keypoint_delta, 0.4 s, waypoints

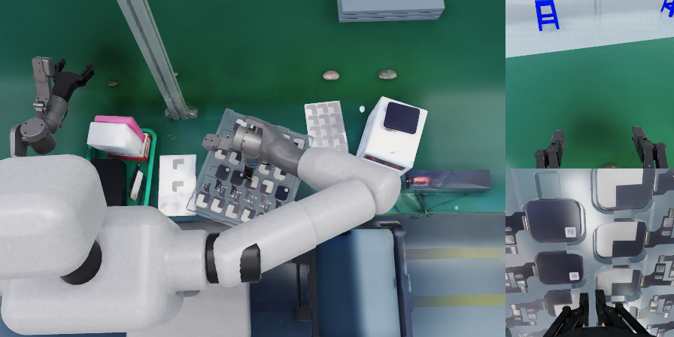R -12 1195 330, -1 100 -1, 33 1 94, 8. L -498 1044 598, 14 29 95, 99 -2 -14, 72. Camera 1243, -1 96 27, 100 1 0

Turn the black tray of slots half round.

R501496502516501506488501493
